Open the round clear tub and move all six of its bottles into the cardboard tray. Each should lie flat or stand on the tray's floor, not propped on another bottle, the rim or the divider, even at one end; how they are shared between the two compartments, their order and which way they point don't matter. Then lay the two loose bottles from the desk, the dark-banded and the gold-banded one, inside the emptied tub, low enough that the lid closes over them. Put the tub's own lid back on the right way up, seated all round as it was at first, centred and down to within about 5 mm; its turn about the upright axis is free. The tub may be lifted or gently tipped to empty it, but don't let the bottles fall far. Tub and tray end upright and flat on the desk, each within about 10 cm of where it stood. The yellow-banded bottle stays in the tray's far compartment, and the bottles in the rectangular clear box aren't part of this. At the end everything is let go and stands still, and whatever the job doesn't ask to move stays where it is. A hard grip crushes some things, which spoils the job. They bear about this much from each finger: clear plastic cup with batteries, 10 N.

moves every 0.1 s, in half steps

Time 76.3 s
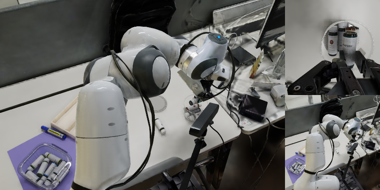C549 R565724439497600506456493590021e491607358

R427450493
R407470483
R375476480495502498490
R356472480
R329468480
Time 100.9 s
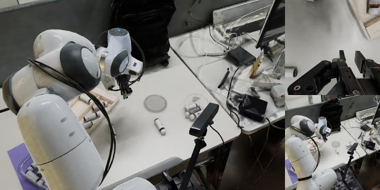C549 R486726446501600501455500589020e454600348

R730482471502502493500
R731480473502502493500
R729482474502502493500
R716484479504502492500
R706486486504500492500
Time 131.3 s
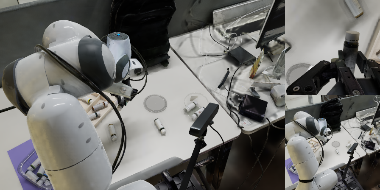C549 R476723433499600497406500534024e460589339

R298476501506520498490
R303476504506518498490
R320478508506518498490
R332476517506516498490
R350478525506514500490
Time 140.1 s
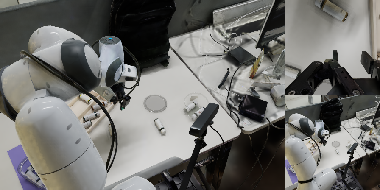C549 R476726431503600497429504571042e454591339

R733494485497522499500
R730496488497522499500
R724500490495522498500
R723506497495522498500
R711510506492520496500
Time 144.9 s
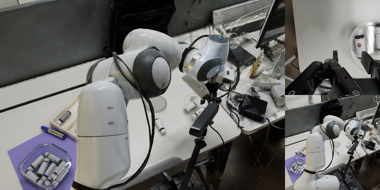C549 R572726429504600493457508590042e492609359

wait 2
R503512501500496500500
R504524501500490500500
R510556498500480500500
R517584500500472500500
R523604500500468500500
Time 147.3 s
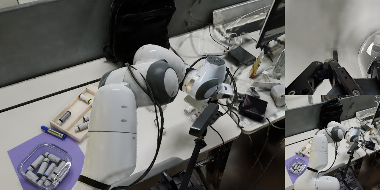C549 R576749428506600493437509577042e498621363

R491490505
R489492500
R487494498
R487494498
R485494499
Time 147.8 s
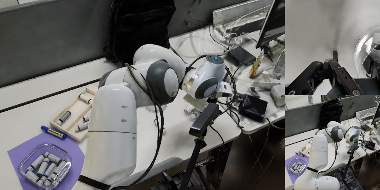C549 R576748430506600494437508577042e498621363

R483494500
R483494500
R481494501
R483494500
R482494498
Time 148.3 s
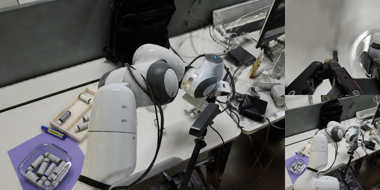C549 R575748432506600495436508576042e498621363

R483494495
R483494495
R485494493496504501500
R485494493496504501500
R486496492496506501500
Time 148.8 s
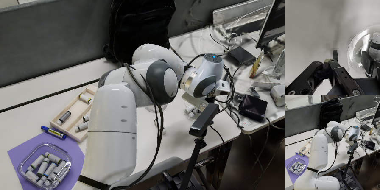C549 R574748432506600495436507576042e497621363

R486496490496506501500
R488494491
R493494492
R497480491
R500466489
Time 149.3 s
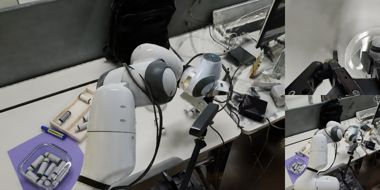C549 R572747432505600494437508577042e496621363

R502434487
R498404484
R492390484
R485388482
R470418500498498501485
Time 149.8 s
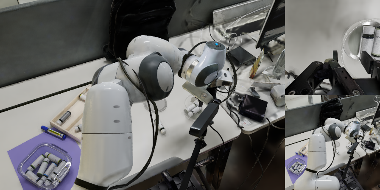C549 R573733434505600495438507578041e494615361

R460452519498498501485
R457502533496498499486
R460540542
R477564532
R499580520496498495500
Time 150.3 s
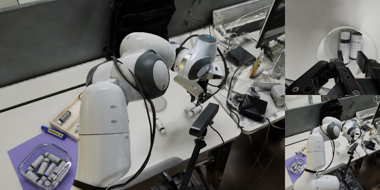C549 R563733440502600495438505578027e491614361

R515572507496498495500
R523554504
R522534509
R519518512
R517510513
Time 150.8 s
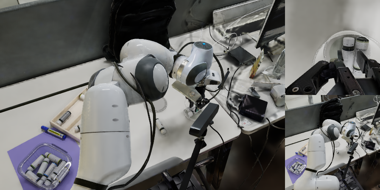C549 R563740439504600492437509577027e491620364

R516508513
R515508512
R515508512
R514508508
R512506504
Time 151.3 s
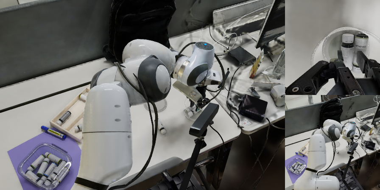C549 R564741441504600494438507578027e493620363

R507504502
R503502501
hold
hold
hold
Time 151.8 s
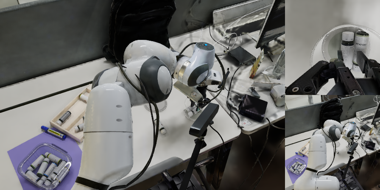C549 R565741441504600495438507578027e494621364

R501500496
hold
hold
hold
hold
R499502498503498501474
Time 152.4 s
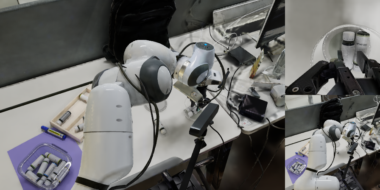C549 R565741441504600494437507577027e494621364

R499502498503498501474
R497504499506498504475
R493506498509496507490
R494504500510496509500
R492500501512498510500
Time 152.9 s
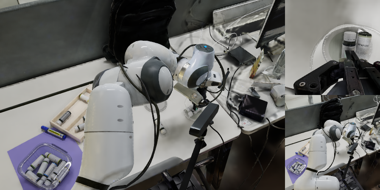C549 R565743441505600495436506576001e494621364

R492494501510500511500
R490490502510500509499
R487492500508500510499
R485496501508500510499
R487502498507502508499
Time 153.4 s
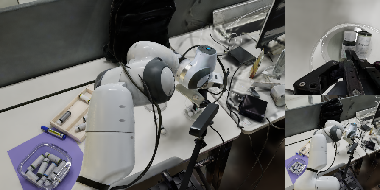C549 R566744442502600499435502576001e495621363

R488508496504502505499
R488510496
R488512496
R488512496
R488512496
R489512493
R491512493
R495512487
R500512483
R503512478
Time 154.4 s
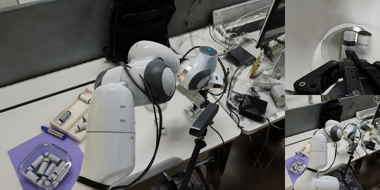C549 R566744442502600500435501576001e496620363

R506512475
R506512475
R503512478
R498512484
R495512487
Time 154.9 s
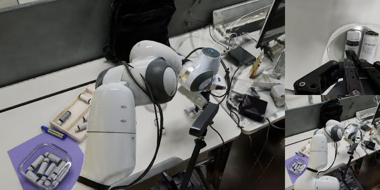C549 R568744439502600500436501576001e496619363

R494512489
R492512490
R492508490
R492504490
R491496488
R491486488
R491482488
R490480489
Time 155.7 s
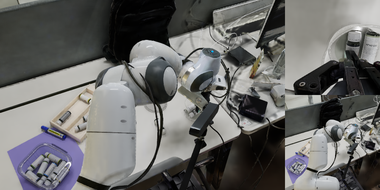C549 R568744439501600500436501577001e496619363

R490480491
R491480493
R490484495499498503526
R488486496498498501526
R487488500495500498525
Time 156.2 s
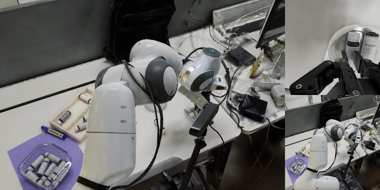C549 R568743439501600500436501576020e496618362

R486490503492500495513
R486490503490500495500
R492492501489500493500
R499492498489502493500
R505492496489502493500
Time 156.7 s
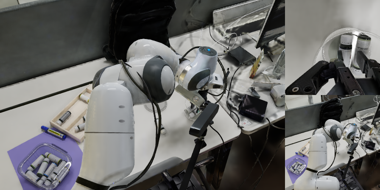C549 R565743440502600500434501576027e495618362

R509492495490502495500
R509492495492502495500
R509490497492502495500
R506492500493502494500
R505498502494502496500
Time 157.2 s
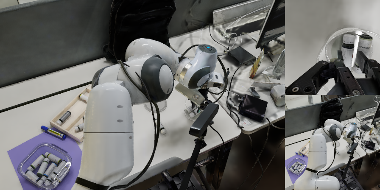C549 R565741439503600496435505576027e494618363

R503504503
R504508501
R506508500
R504504499
hold
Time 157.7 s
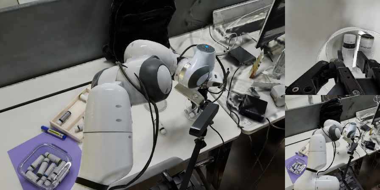C549 R566742439505600495436507576027e493620363

hold
R498496501
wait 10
R497498499
R499500498
R499504498
R499506498
R499512498
R499516498501502502500
R500518500
R500522500
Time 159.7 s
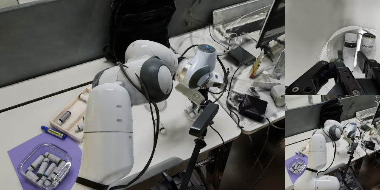C549 R567742439504600495436507577027e494620363

R498522501
R498522501
R499520503
R501520502
R501518502
R501518502
R501516504
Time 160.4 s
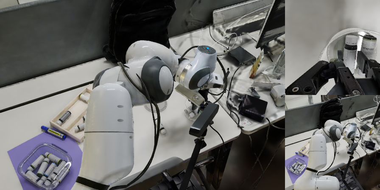C549 R566744438503600494436507577027e494620363

R502512506
R503510508504502499494
R502514506504502499494
R501516504502502499495
R500520500
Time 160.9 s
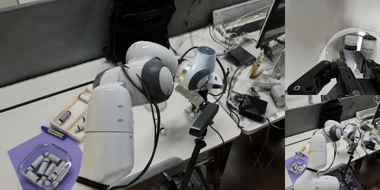C549 R566744439504600495437506577021e494621363

R501518497
R501518497
R503518497
R503516497
R505516496
R505516496
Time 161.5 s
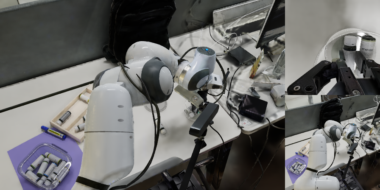C549 R566745439504600495437506577021e494621364

R505514496500500500490
R505514496499500498490
R505514496499500498491
R504514494499500498495
R504514494499500498495
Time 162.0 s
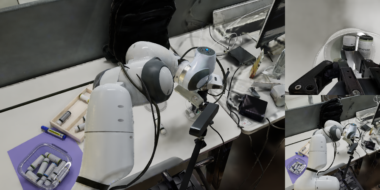C549 R566745439503600496437506577017e494621364

R504514494499500498495
R504516494
R504516494
R504516494
R504516494
R504514494
R504516494
R504512494
R504508494
R504500494
R502494495
R502490495
R502488495
R502488495
R502490493
R499490492
R499490492
R499490492
R499490492
R499490492
R499490492
R499490492
R499490492
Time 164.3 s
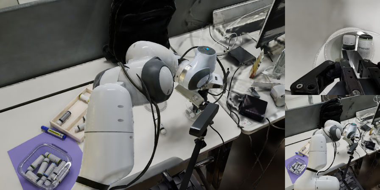C549 R566744439504600496437506578012e494620363

R499490492
R495490493
R494492496
R495492498
R496492501
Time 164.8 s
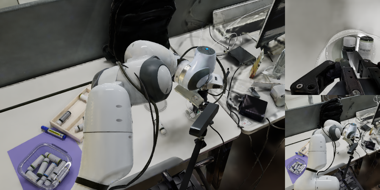C549 R566743438504600495437506578012e493620363

R501494502
R501496502
hold
hold
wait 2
R503502501500500500510
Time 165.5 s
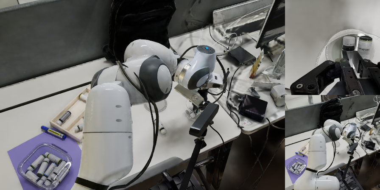C549 R566742438504600495437506577012e493619363

R503502501501502502510
R505502502501502502509
R506502504501504502500
R508502504
R508502504501504502500
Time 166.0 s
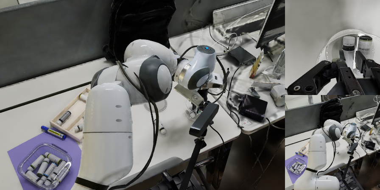C549 R566742438504600495438506578021e493619363

R508502504
R508502505
R507502506
R507502506
R503504508
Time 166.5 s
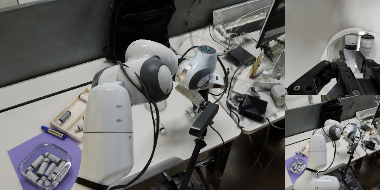C549 R567742438504600495439506579021e494619363

R501508508
R498514507
R498522507
R498524507
R500526506
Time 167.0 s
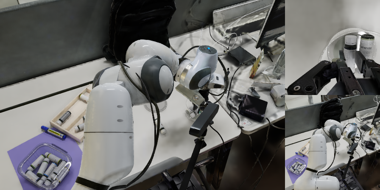C549 R567743438504600495439506579021e494619363

R501522508
R502518510
R501520508
R500524506501496502500
R496534501501492502500
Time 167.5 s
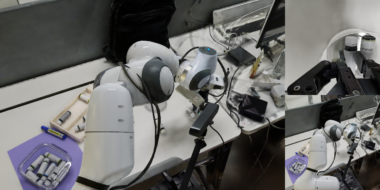C549 R567744438503600495439506579021e495620363

R496542495499486503500
R497544491498484501500
R500546487498484501500
R500544487498498501500
R498544488497510499500
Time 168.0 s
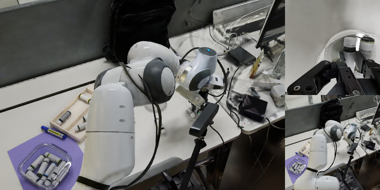C549 R566745438502600495436505577021e495621363

R498544488497520499500
R498542488497528499500
R498542488498516501500
R498542488498504501500
R498542488498494501500
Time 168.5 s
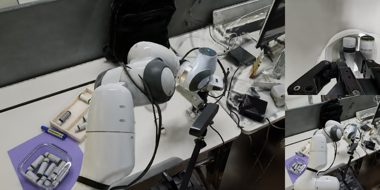C549 R566745438502600495443506582021e495621363

R498540490498488501500
R498540490498488501500
R498540490498490501500
R498540490498492501500
R498540490498494501500
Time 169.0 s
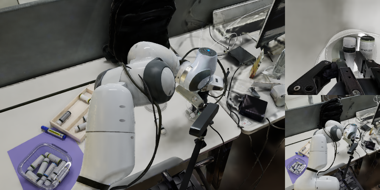C549 R566745438502600495441506581021e495621363

R498540490498494501500
R498540490498494501500
R498540490498494501500
R498540490498494501500
R498540490498494501500
R498540490498494501500
R498540490498494501491
R498540490498494501491
R498540490498494501491
R498540490498494501490
R498540490498494501490
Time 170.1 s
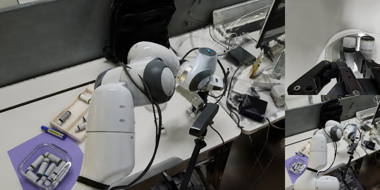C549 R566745438502600495441506581021e495621363

R498540490498494501490
R498540490498494501490
R498540490498494501490
R498540490498494501490
R498540490498494501490
R498540490498494501490
R498540490498494501490
R498540490498494501490
R498540490498494501490
R498540490498494501490
R498540490498494501490
R498540490498494501490
R498538490498494501490
R498534490498494501490
R497526491498494501490
R497518491498494501490
R497506491498494501490
R497494492498494501490
R495486493498494501490
R495478493498494501490
R495474493498494501490
R495472493498494501490
R493476494498494501490
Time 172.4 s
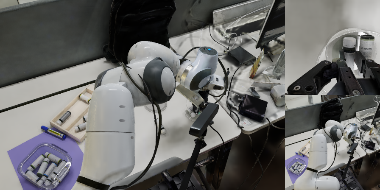C549 R567744438502600495441506581021e495621363

R493480492498494501490
R493482492497494499490
R493484492497494499490
R493484492497494499490
R493486492
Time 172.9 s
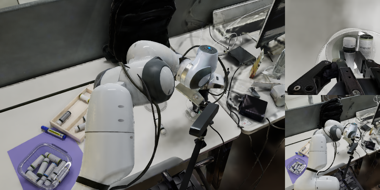C549 R566743438502600494440506580021e495620363

R493490492
R497494491
R498498490
R498502490
R500502494
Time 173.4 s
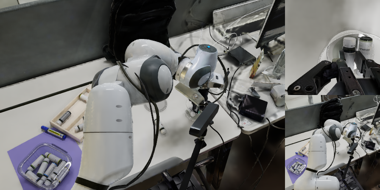C549 R566742437502600493439507579021e494619363

hold
hold
R499500504
R500500506
R501500504
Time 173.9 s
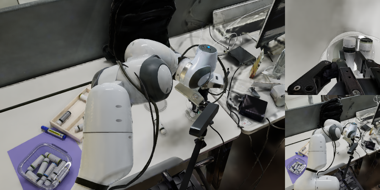C549 R565742437502600493439507579021e494619363

R503500503
R503502503
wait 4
R499498498
R499494496
R495486493
R493476492
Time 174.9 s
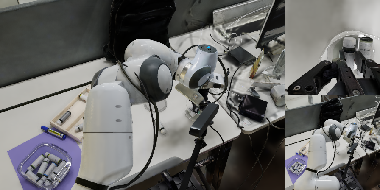C549 R566741437503600494439507579021e493618363

R491456493
R491438493
R490408495
R487386494
R483384494
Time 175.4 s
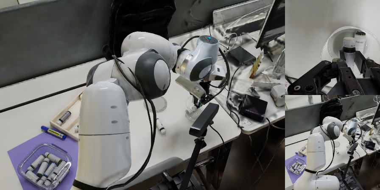C549 R566729438504600495438506578020e491611360

R480392492
R468428493
R457460492497502503490
R435486492496500501490
R419498493496498501490
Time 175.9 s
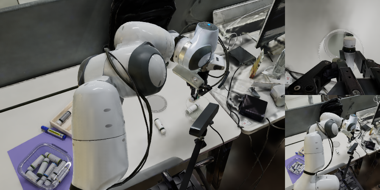C549 R559717438501600495437504578020e487603356

R395498498497496499490
R380494503499494498490
R356490503501494497490
R339488503502492499490
R316486503502490499490
